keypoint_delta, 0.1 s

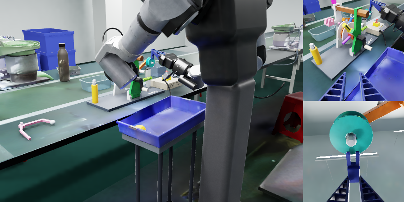R 17 246 1509, -74 -27 62, -64 -1 -77, 17. L -103 268 1083, 1 27 96, 100 0 -2, 24. Camera 473, 0 33 94, 100 -1 0

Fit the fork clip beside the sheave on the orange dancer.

R498506502489500487511500513 L500500500504500500495500500
